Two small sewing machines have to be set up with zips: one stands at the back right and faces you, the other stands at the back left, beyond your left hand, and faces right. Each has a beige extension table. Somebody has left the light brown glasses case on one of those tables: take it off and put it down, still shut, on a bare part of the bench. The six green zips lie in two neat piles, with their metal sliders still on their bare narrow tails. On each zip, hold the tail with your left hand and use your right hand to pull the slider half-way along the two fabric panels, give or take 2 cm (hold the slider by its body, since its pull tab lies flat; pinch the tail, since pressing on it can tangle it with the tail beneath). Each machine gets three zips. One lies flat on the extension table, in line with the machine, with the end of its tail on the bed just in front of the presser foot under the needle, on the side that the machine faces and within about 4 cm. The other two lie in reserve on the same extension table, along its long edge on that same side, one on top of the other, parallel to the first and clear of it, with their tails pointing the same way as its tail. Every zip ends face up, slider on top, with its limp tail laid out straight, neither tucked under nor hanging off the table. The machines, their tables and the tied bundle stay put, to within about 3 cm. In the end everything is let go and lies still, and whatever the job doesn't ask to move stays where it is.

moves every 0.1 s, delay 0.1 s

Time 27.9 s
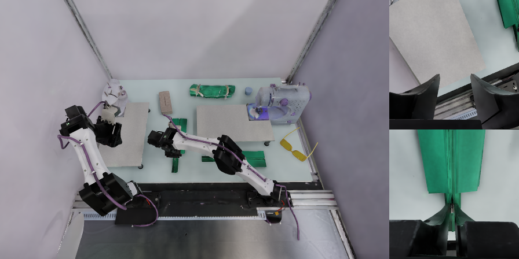C559 R471736350503593537600499494008 L410691351524583550591499458054

hold
R500488500
R500477500
R499462500 L505502495498502501500
R497450501 L510503490497505502500
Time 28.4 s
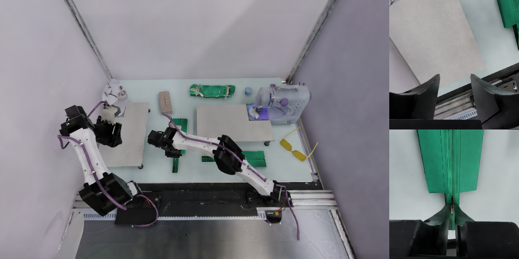C559 R472734350504593536600498494008 L410691351524583550591499458054

R497450501 L513504486496507502500
R506455500 L520506480493511503500
R516465499499499496500 L525506475492514504500
R521475498499498493500 L525508475491515505500
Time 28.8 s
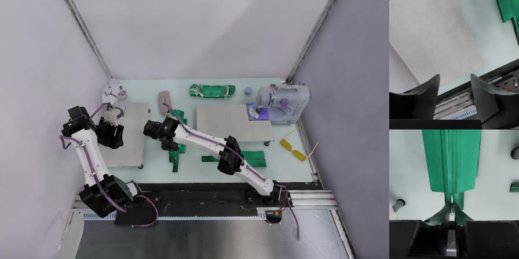C559 R469715351498592539600505494008 L413692349525585547588500453054

R530479499500497493500 L524508475490515505500
R535477503503495496500 L521508476490515506500
R540479505504494496500 L519508478490515506500
R536466512508494503500 L518508478490515507500
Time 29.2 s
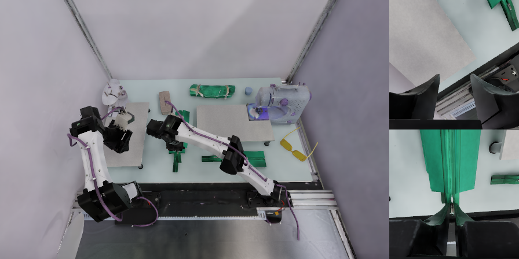C559 R480713348508593535600494495008 L420694344527589536580500440054

R528459517512493508500 L518507479490516507500
R528466516512492507500 L516506480491515507500
R530473516511492506500 L515506481491515508500
R530477516511492505500 L514507482491515508500
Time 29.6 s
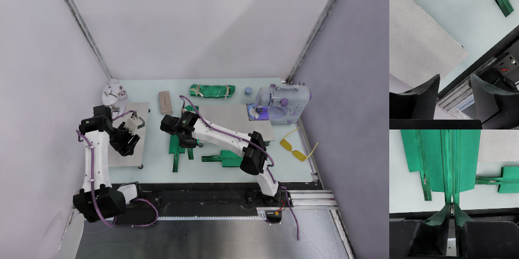C559 R493704349505592540600495499008 L426696341527593526569500428054

R530479516511492504500 L512506483492515508500
R530478516511492504500 L513507483491517509500
R530478516511491505500 L514508482491518511500
R526480516510492504500 L515509483491521513500
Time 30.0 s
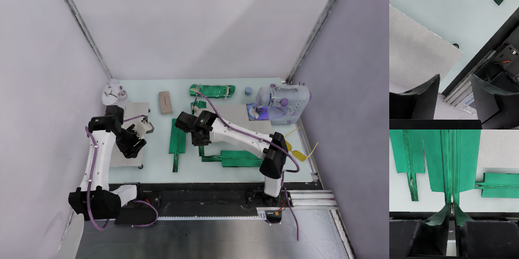C559 R505700350501589545600496504008 L431697338523596517556501417054

R522482515510493504500 L515509483491522514500
R510485514509494503500 L512509485491521514500
R504490512507494503500 L510508486492520515500
R498492511506496502500 L508508487493519516500
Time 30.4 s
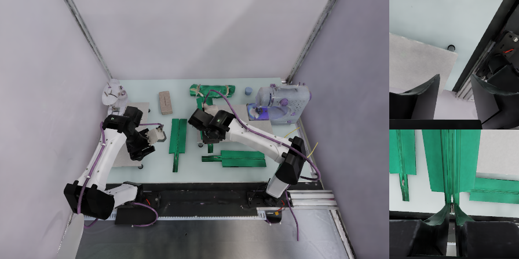C559 R514697352498587549600498508008 L437700336516599506533501405054

R496493510505497502500 L507507488495520516500
R495492509505498502500 L506507489496520516500
R494492509504498503500 L505506490497520516500
R494492509504498503500 L505506492498520517500
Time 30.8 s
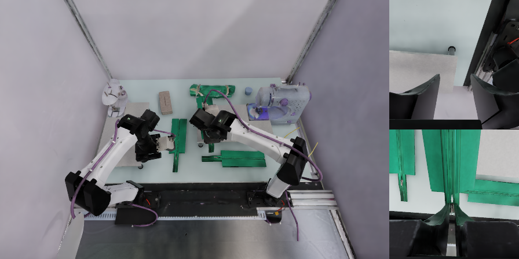C559 R515697352497587550600498510008 L443702335504600502510501400054

R494492509504498503500 L505505493499521517500
R495493508504498503500 L505505494500521517500
R496494506503499502500 L506504495501522517500
R497495504 L508504496502522516500
